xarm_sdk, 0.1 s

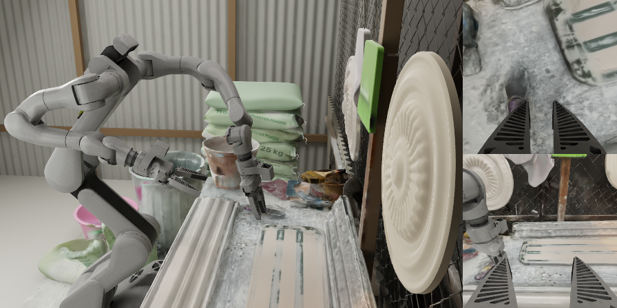R 343 -258 217, 94 -1 -35, -1 -100 -1, 118. L 544 -71 24, 25 2 -97, -31 -94 -10, 44. Camera 608 -1699 865, -10 93 -34, 99 11 0
right.set_servo_cartesian([342.8, -257.8, 216.5, -178.7, -69.6, -1.8])
right.set_gripper_position(838)
left.set_servo_cartesian([543.6, -70.6, 24.4, -174.0, -13.6, -19.7])
left.set_gripper_position(312)

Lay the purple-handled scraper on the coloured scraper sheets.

left.set_servo_cartesian([542.9, -71.3, 24.3, -174.1, -13.6, -19.9])
left.set_gripper_position(314)
